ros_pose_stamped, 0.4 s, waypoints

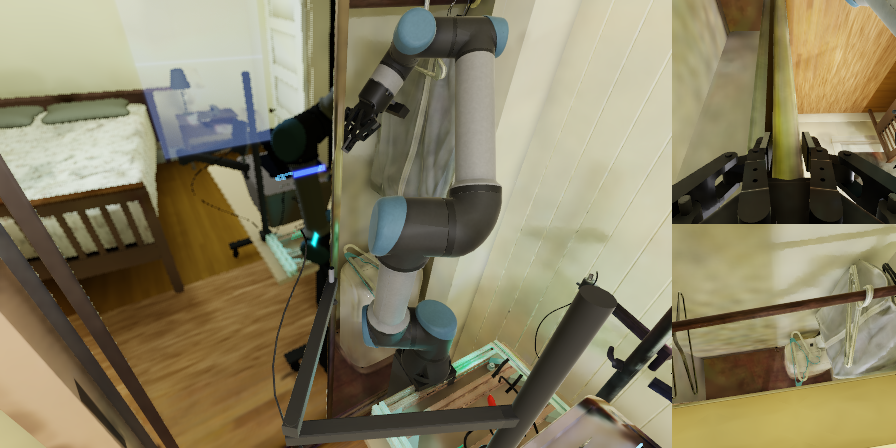R 266 174 751, -8 64 -76, -99 -12 1, 28. Camera -454 484 1039, 77 -30 -56, -37 -93 0
pose: {position: {x: 0.2659, y: 0.1745, z: 0.7512}, orientation: {x: -0.702, y: 0.624, z: 0.259, w: 0.226}}
gripper: {position: 0.0284}

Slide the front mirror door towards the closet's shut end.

pose: {position: {x: 0.2818, y: 0.0431, z: 0.7523}, orientation: {x: -0.701, y: 0.625, z: 0.257, w: 0.226}}
gripper: {position: 0.0000}
